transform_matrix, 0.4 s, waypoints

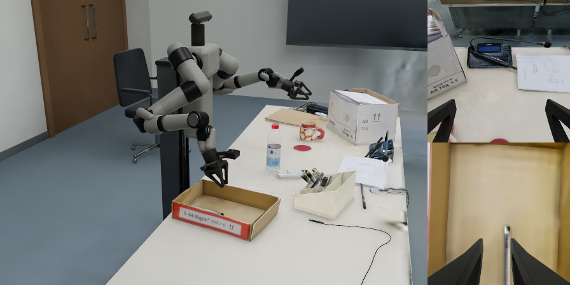R 305 -462 129, 46 -6 -89, -14 -99 0, 27. L 479 335 281, 93 1 -38, 1 -100 0, 89. Base. Camera 798 -1948 858, -32 88 -34, 94 34 0
right matrix: 0.878 -0.139 0.458 0.305 -0.124 -0.990 -0.061 -0.462 0.462 -0.003 -0.887 0.129; gripper: 0.027
left matrix: 0.376 0.006 0.927 0.479 0.003 -1.000 0.005 0.335 0.927 0.000 -0.376 0.281; gripper: 0.089
base: 0.000 0.000 0.000

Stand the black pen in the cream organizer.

right matrix: 0.977 -0.136 0.166 0.288 -0.138 -0.990 -0.003 -0.471 0.165 -0.020 -0.986 0.063; gripper: 0.028
left matrix: 0.377 0.006 0.926 0.478 0.003 -1.000 0.005 0.335 0.926 0.001 -0.377 0.281
base: 0.000 0.000 -0.001
